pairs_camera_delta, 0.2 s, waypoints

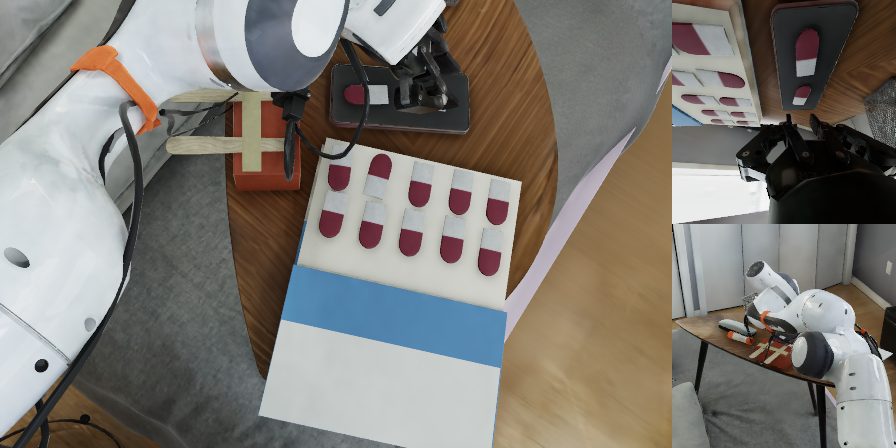R 122 -153 674, 56 28 78, 10 -96 28, 38. Camera 629, 3 -27 -96

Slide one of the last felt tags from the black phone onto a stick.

position x=+4 y=-1 z=+3 rotation rx=+0.2 ry=+0.5 rz=+0.6 grip=-1
